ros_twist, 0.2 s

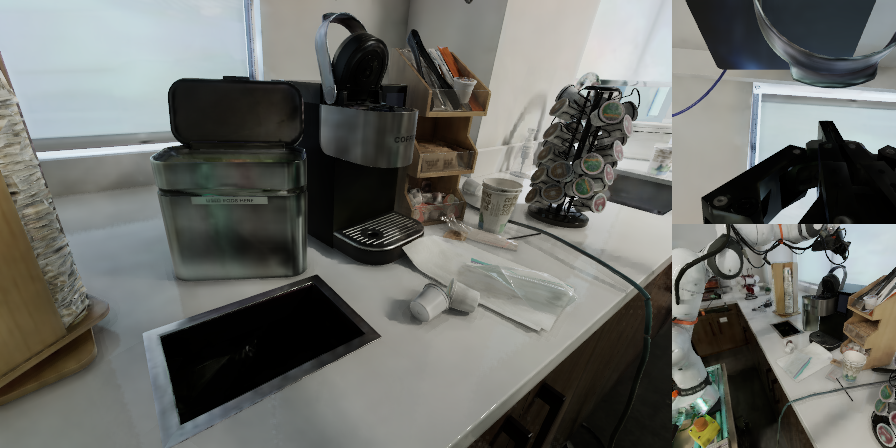R 859 76 482, 71 5 -70, -7 100 -1, 0. Camera 267 487 351, 73 -54 -43, -58 -81 4

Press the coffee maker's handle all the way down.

twist: {linear: {x: -0.002, y: 0.001, z: 0.002}, angular: {x: 0.00, y: -0.02, z: 0.01}}
gripper: {position: 0.000}
